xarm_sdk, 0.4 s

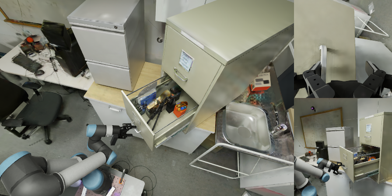R 349 -131 183, 45 -78 -43, -38 27 -89, 85. Camera 20 -354 1150, 53 20 -82, 35 -94 0
arm.set_servo_cartesian([349.3, -130.6, 183.0, -115.9, -10.2, -145.4])
arm.set_gripper_position(850)

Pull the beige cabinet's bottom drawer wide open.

arm.set_servo_cartesian([325.1, -113.7, 182.6, -116.1, -10.2, -145.4])
arm.set_gripper_position(849)
